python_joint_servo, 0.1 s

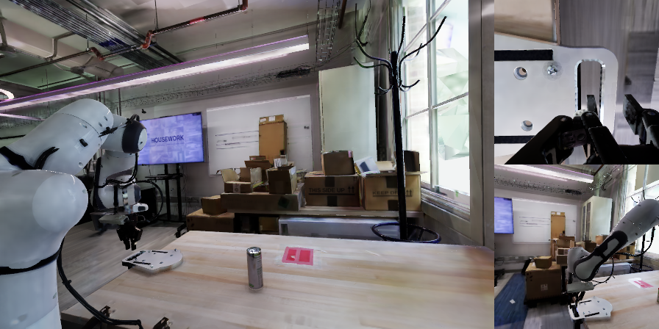R joints 13 48 22 -96 -26 139 45, 567 364 66, 0 2 -100, 0 100 2, 32. Camera -212 -494 472, 95 30 -4, 30 -95 -6
arm.servo_j([0.218, 0.832, 0.385, -1.675, -0.448, 2.428, 0.791])
arm.gripper.move(0.032)

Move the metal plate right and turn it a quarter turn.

arm.servo_j([0.246, 0.873, 0.367, -1.605, -0.457, 2.394, 0.803])
